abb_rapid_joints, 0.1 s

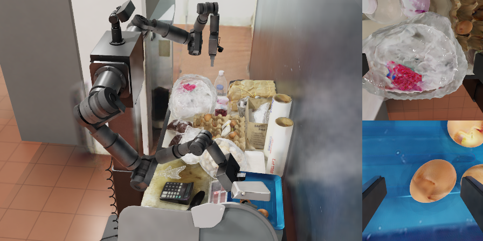R joints 125 -95 -74 -96 -14 92 -13, 582 -401 161, 56 -16 -81, -14 -98 10, 57. L joints -148 -62 126 -119 -78 134 -70, 420 401 371, 0 -2 -100, -3 -100 2, 80. Camera 449 -1623 1348, -8 82 -56, 99 10 0
T_ROB_R: MoveAbsJ [124.6,-94.9,-74.1,-96.5,-13.7,92.4,-13.5], vmax, fine, tool0;
T_ROB_R: g_MoveTo 57.2;
T_ROB_L: MoveAbsJ [-147.7,-62.1,125.7,-118.6,-77.8,133.6,-70.0], vmax, fine, tool0;
T_ROB_L: g_MoveTo 80.0;

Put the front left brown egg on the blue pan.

T_ROB_R: MoveAbsJ [126.2,-94.8,-74.1,-97.5,-14.0,94.6,-13.9], vmax, fine, tool0;
T_ROB_R: g_MoveTo 57.1;
